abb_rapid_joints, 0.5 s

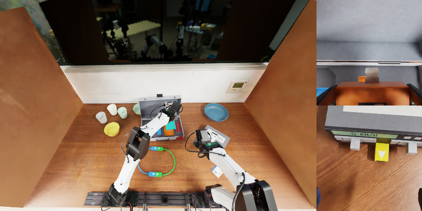R joints 10 70 39 -33 26 41, 281 -275 102, 46 -36 -81, -61 -79 1, 94. L joints -37 132 118 -40 -23 -35, 511 -41 129, 66 0 -75, 8 -99 7, 64. Camera -75 20 878, 68 2 -74, 1 -100 -2
T_ROB_R: MoveAbsJ [9.7,69.8,38.7,-32.5,26.3,41.1], vmax, fine, tool0;
T_ROB_R: g_MoveTo 93.6;
T_ROB_L: MoveAbsJ [-37.1,132.5,118.1,-39.6,-23.4,-35.0], vmax, fine, tool0;
T_ROB_L: g_MoveTo 64.2;

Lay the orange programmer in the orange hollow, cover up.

T_ROB_R: MoveAbsJ [-0.3,78.9,38.3,-26.1,19.8,36.9], vmax, fine, tool0;
T_ROB_R: g_MoveTo 94.1;
T_ROB_L: MoveAbsJ [-37.2,134.3,113.1,-36.3,-24.9,-34.0], vmax, fine, tool0;
T_ROB_L: g_MoveTo 22.3;
